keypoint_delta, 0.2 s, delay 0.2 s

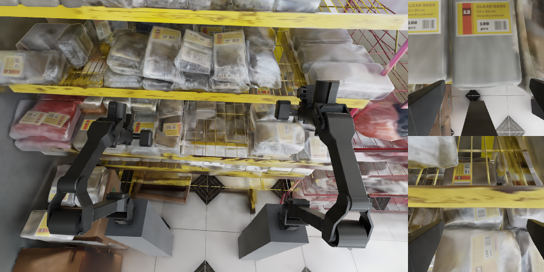R 329 573 506, 3 62 78, 100 0 -4, 86. L -288 727 468, 2 89 45, 100 1 -5, 86. Camera 867, 0 83 56, 100 0 0

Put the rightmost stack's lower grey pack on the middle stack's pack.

R500500500500500500500500500 L501541512506502497497504496
